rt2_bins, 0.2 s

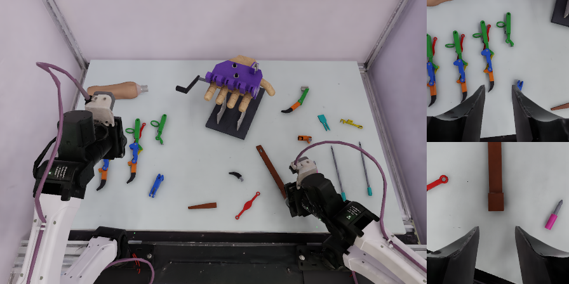R 162 -209 56, 64 27 -72, 39 -92 0, 44. L 242 284 268, 83 -9 -56, -10 -100 1, 32. Camera -174 18 958, 51 2 -86, 2 -100 -1

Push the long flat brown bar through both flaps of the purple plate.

0 133 131 124 130 126 129 125 129 127 128 128 128 128 160
